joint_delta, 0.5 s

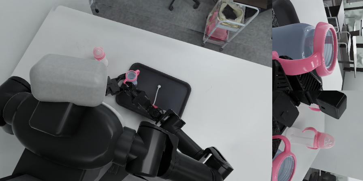R joints 6 -64 50 -120 -19 -19 1, 289 -36 120, 49 85 -20, 87 -47 15, 6. L joints 17 21 -34 -113 2 11 -7, 347 -69 46, 66 -69 -29, -72 -69 0, 58. Camera 30 -186 986, 27 9 -96, 32 -95 0

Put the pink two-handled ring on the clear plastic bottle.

R498522506535511485508494 L500500500500500500500460
